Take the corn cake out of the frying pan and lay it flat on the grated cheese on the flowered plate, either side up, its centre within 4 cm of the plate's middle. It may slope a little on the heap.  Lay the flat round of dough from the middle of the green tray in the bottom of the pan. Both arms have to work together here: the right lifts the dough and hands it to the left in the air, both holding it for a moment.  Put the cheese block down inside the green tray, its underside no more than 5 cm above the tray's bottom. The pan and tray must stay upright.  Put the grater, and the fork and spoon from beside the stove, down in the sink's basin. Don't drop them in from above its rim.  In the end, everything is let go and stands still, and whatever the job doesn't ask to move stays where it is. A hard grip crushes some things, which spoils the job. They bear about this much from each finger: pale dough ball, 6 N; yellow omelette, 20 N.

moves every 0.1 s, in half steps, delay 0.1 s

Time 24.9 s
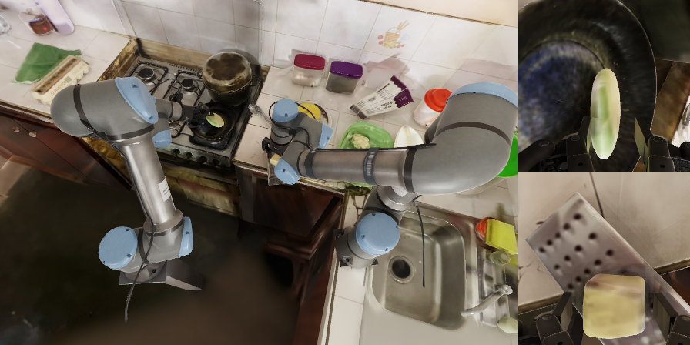C563 R518739384499600500584500446072 L440754451565567536558426533041

L435408464
L426390460
L424390458
L426390460
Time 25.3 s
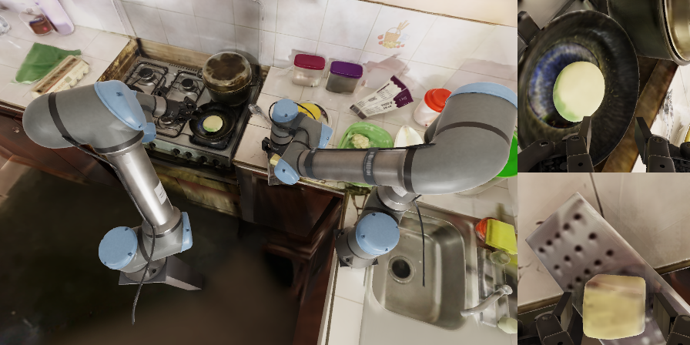C563 R518740384500600500584500446072 L428737445565567536558426533041

L428392460
L442412467
L452430475
L477464488
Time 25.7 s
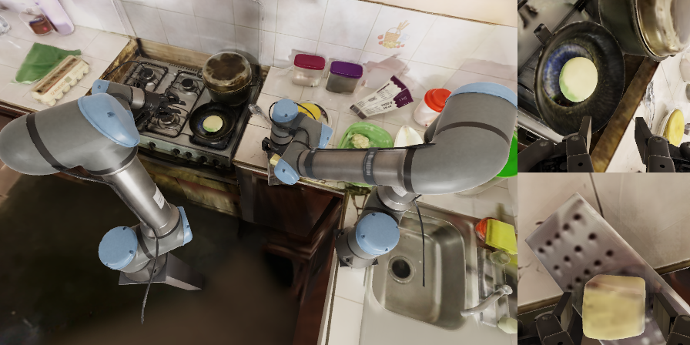C563 R518740384500600500584500446072 L417721438565567536558426533041

L489482496
hold
hold
R500498500500502500460
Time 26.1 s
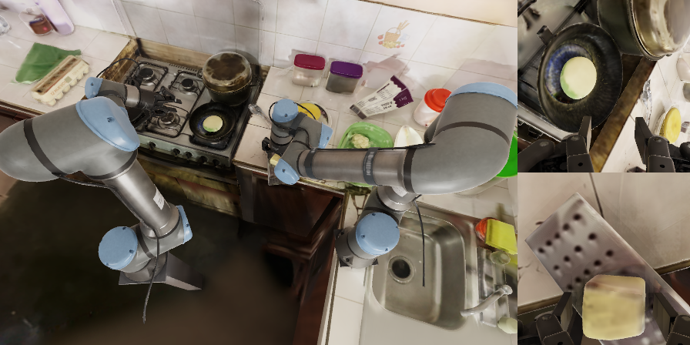C563 R518740384500600500584500446072 L416719438565567536558426533041

R500498500500502500460
R500498500500500500460
R500498500500500500468
R500500500500500500475
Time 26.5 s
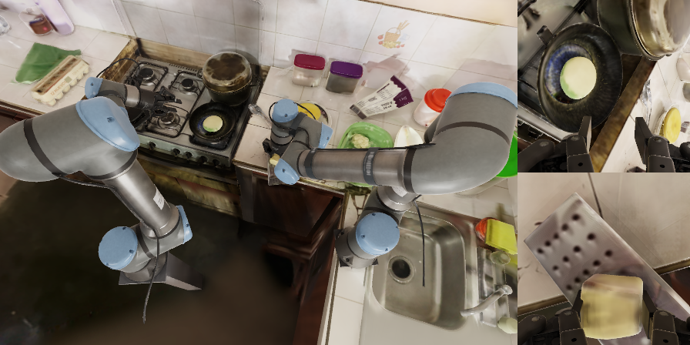C563 R518740384500600500584500446048 L416719438565567536558426533041

R500500500500500500475
R498476500500500500475
R498452502
R502410502
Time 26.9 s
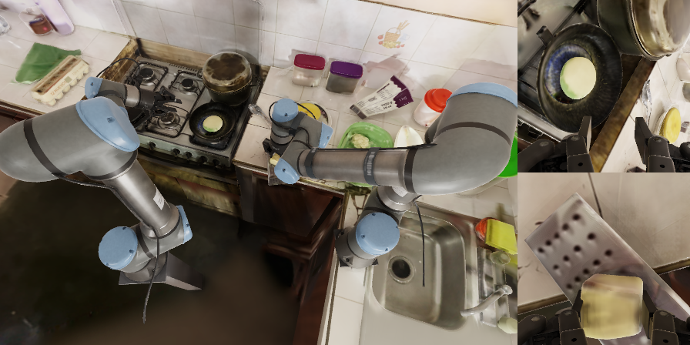C563 R518736384500600500584500445048 L416719438565567536558425533041

R506388501
R548398504500488500490
R590428510500480500490
R632468516500470500490
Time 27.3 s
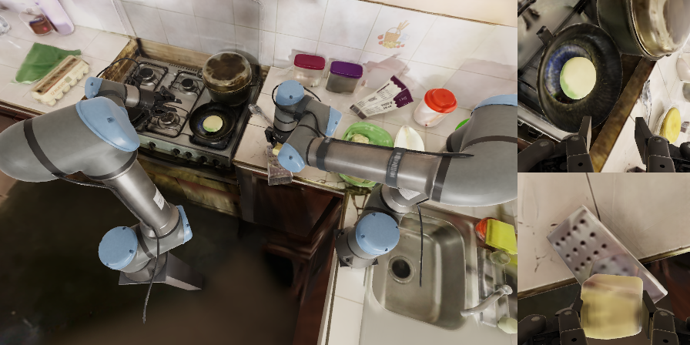C563 R525719385500600500587500450048 L416719438565567536558425533041

R640488514500470500490
R646502515500468500490
R646502515500470500490
R648502514500470500490
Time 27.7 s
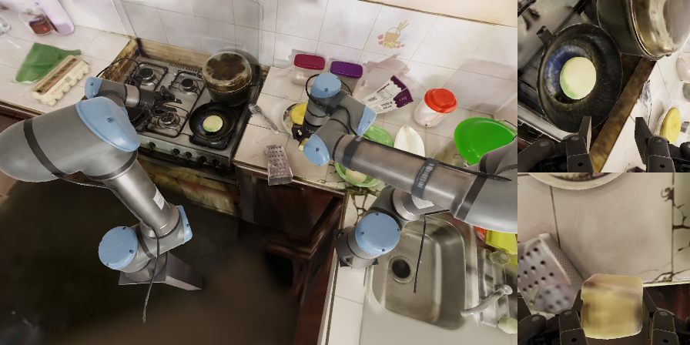C563 R551717389500600500595500468048 L416719438565567536558425533041

R648502514500468500490
R648502513500468500490
R646502515500468500490
R646502513498470498490
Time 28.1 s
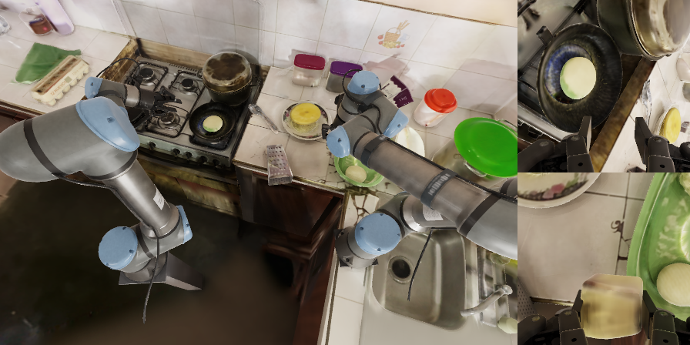C563 R577717391500600500599500487048 L416719438565567536558425533041

R646502515498468498490
R640510514500470500490
R636518515500470500490
R602552512500478500490
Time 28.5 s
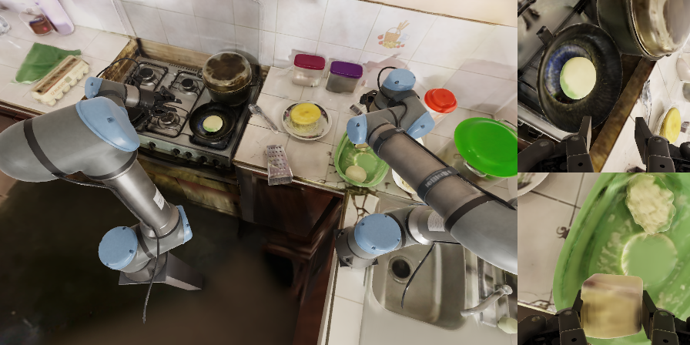C563 R603719394500600500600500506048 L416719438565567536558425533041

R575580509498484500490
R535602503500494500490
R516604501
R502602498
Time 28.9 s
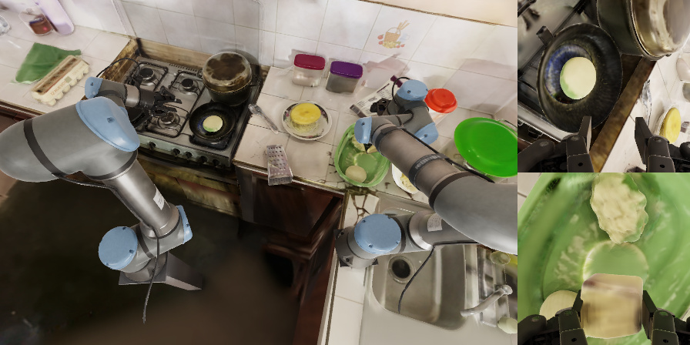C563 R612734395500600500599500513048 L416719438565567536558425533041

R500598498
R500574498
R500556498
R500538500
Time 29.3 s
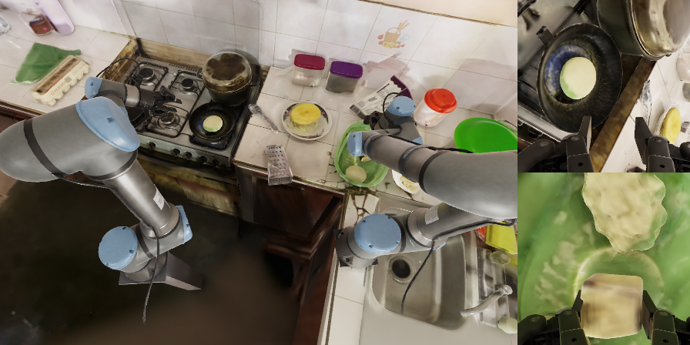C563 R612748395500600500599500513048 L416718438565567536558425533041

R500540498
R500524498
R500512498
hold
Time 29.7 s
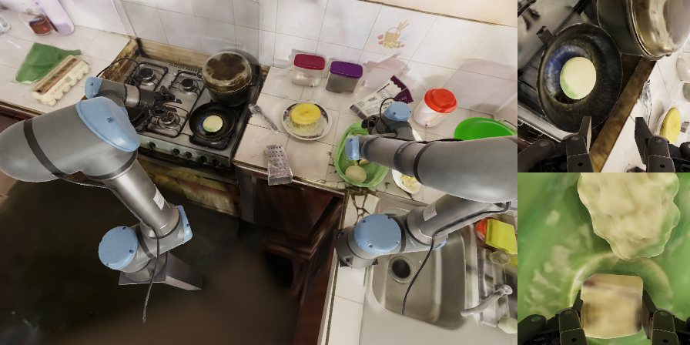C563 R612753395500600500599500513047 L416718438565567536558425533041

hold
R500500498500500500516
R500500498500500500516
R500476500500500500516
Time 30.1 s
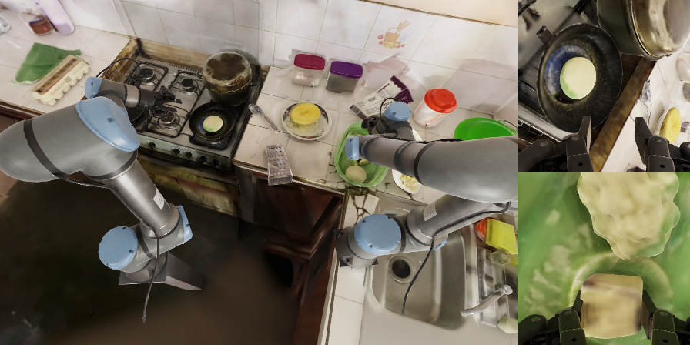C563 R612753395500600500599500513053 L416718438565567536558425533041

R500452500500500500511
R500410502
R500392502
R486368503
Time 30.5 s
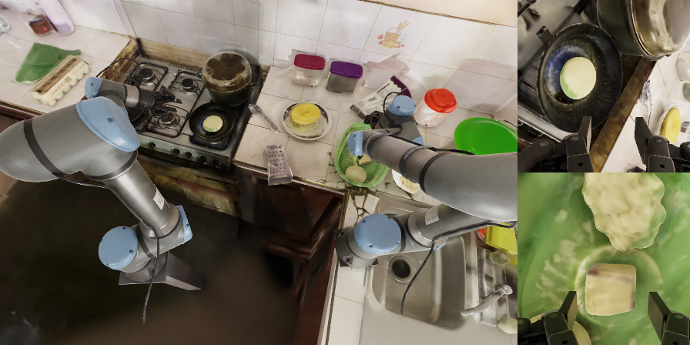C563 R612740395500600500599500513064 L416718438565567536558425533041

R472362502
R418398500
R378444501
R345488499
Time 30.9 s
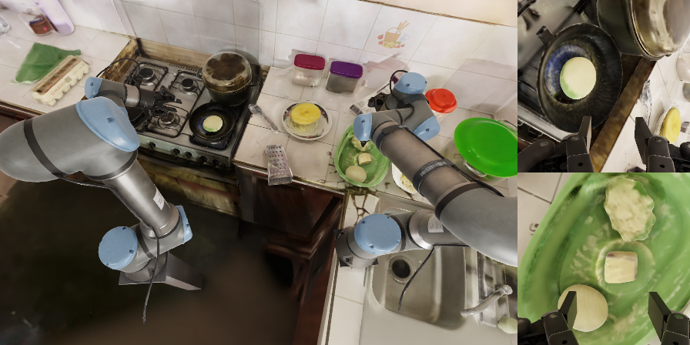C563 R600721395500600500599500513064 L416718438565567536558425533041

R344498497
R342504498
R342506498
R343506500
